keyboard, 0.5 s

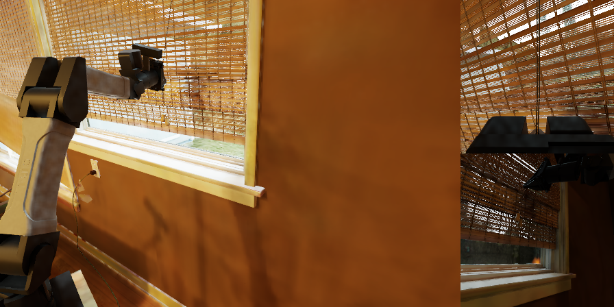R -255 31 934, 27 -22 94, 95 23 -21, 2. Camera 398, 0 32 95, 100 0 0

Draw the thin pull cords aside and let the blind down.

> d21 r50 s12 i3 e2 l2 x2
